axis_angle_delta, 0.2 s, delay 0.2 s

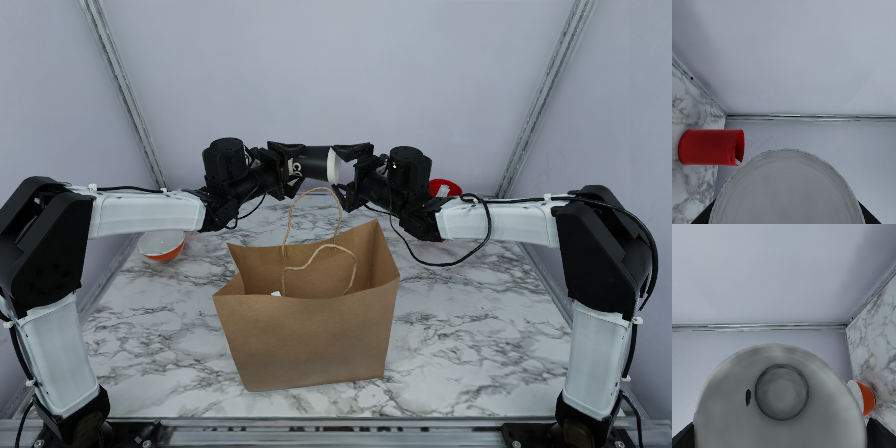R 444 -4 288, 72 69 -2, -2 0 -100, 93. L 469 78 289, 72 -69 -1, 2 1 100, 69. Camera -176 7 647, 77 -1 -64, 0 -100 2

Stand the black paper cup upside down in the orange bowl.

right position: -4.5 -4.0 0.3; rotation: 0.66 -0.76 0.00 0.6; gripper: 9.4
left position: 0.0 0.0 0.2; rotation: -0.42 -0.90 -0.08 0.3; gripper: 6.7
